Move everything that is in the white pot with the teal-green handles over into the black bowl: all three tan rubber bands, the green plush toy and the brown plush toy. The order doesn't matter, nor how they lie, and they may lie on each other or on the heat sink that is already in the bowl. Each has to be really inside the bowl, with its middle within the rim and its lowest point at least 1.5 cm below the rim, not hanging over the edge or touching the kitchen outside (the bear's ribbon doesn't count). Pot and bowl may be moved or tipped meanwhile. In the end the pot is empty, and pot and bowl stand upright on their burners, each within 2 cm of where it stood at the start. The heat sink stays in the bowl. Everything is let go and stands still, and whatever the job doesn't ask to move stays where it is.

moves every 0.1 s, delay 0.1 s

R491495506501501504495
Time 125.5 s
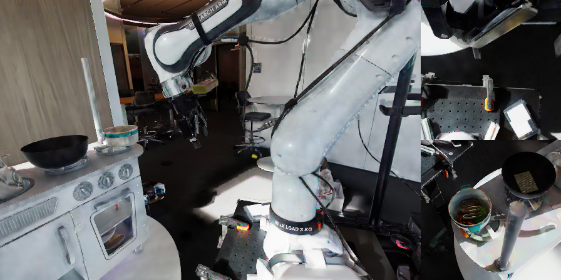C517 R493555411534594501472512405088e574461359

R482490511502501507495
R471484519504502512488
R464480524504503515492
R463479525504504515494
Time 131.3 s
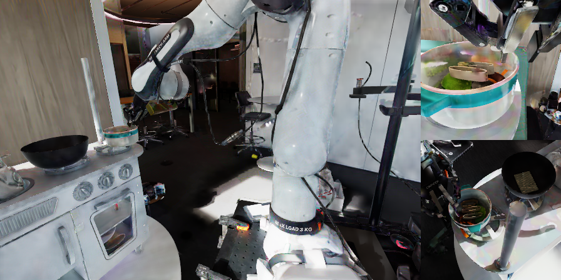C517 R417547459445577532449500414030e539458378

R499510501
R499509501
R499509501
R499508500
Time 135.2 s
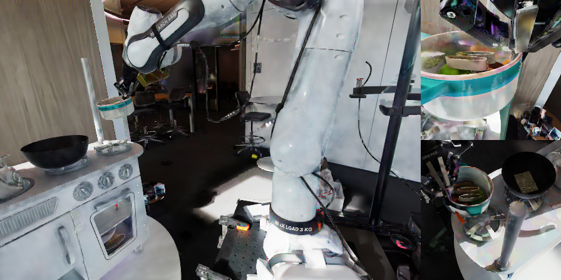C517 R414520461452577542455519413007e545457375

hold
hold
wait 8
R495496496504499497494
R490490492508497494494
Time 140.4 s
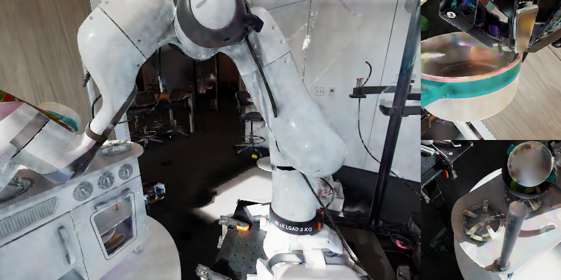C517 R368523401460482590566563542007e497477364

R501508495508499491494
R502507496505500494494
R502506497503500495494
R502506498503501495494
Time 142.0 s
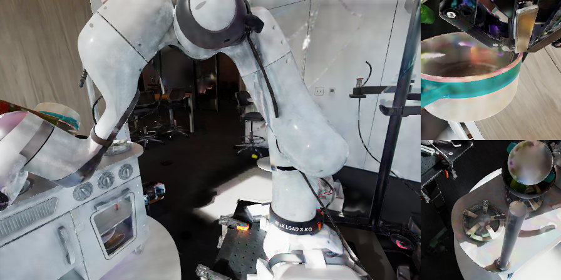C517 R368525400457478588570553547007e497477363

R507463513481505515494
R508464516478505517494
R507467518476504517494
R507473520475504518494
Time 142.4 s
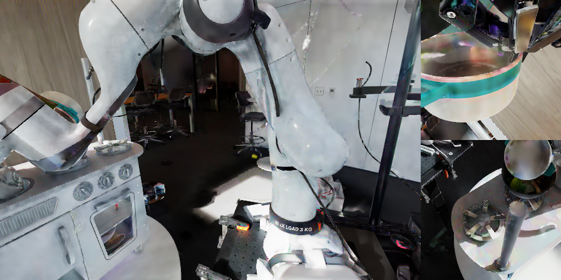C517 R371514403466486593565568534007e500475363

R507477522475504518494
R508481522475504519494
R508484521476503519494
R510486521476503519494
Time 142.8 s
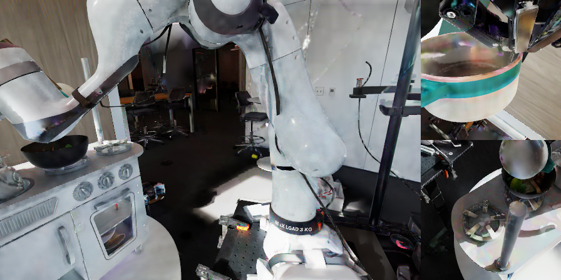C517 R374507410474502597554583512007e505471365

R511487521476503519494
R512488521476504519494
R513489521476504520494
R513491520476504520494
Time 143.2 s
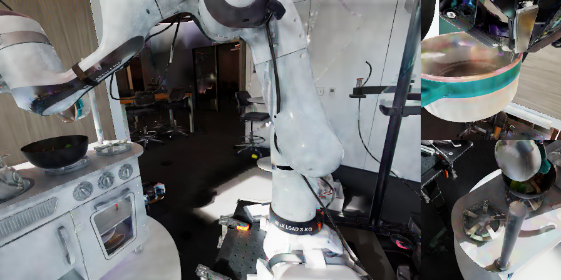C517 R378504417478520596539592490007e510468368

R514493519476504520494
R515495519477504520494
R516497520477504520494
R518500521477505520494
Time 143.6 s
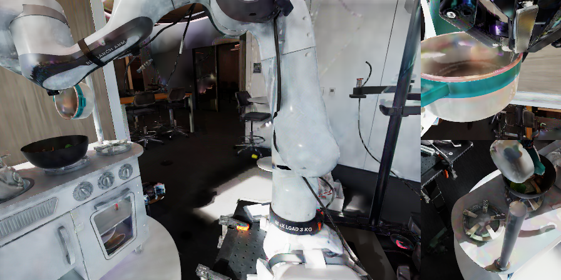C517 R383502424480538590521592466007e515465370

R521503521478505520494
R525505525478505520494
R529507527478505520494
R532509530479505520494
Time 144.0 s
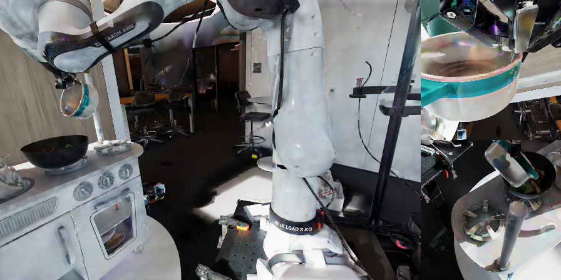C517 R387503432478554581502584445006e522462373

R534510532480505520494
R528508523485504516494
R529511521485504515494
R528514519484504515494
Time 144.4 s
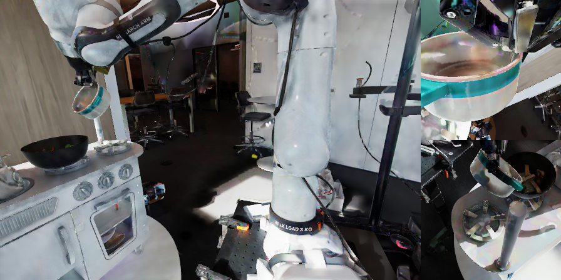C517 R395506443473564572486571431006e530460374

R524513516486503514494
R526515519486503514494
R528517521485504515494
R525516517487503514494
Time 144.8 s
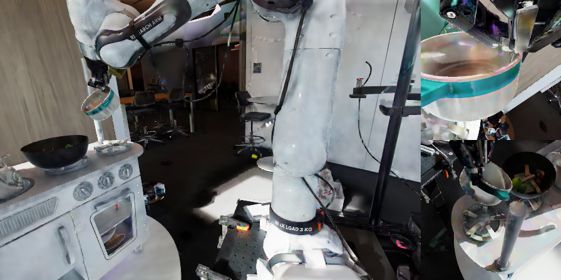C517 R402512450469571563475558422006e535459375

R526519518486503514494
R526523517485503515494
R522520513487503513494
R522523513487503514494
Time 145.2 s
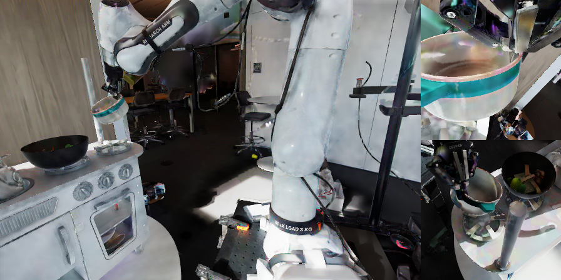C517 R408519457463576554464542417006e539458376

R521527510486503515494
R518523507488502513494
R516528504488503513494
R512531499487503514494
